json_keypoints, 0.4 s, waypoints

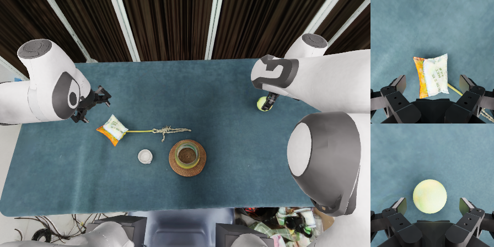R 586 -331 73, -3 0 -100, -90 44 2, 85. L 439 335 156, 0 1 -100, 74 -67 0, 85. Camera 157 -11 818, 37 3 -93, 8 -100 0
{"right": {"points": [589.2, -331.7, 193.4, 633.2, -354.2, 72.1, 539.0, -308.6, 74.7]}, "left": {"points": [438.9, 334.9, 275.8, 478.3, 300.5, 155.7, 400.2, 370.5, 155.9]}}

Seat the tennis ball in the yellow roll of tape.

{"right": {"points": [592.1, -332.7, 171.3, 638.6, -355.4, 51.0, 544.3, -309.7, 51.6]}, "left": {"points": [439.1, 334.9, 275.8, 478.4, 300.7, 155.7, 400.5, 370.4, 155.8]}}
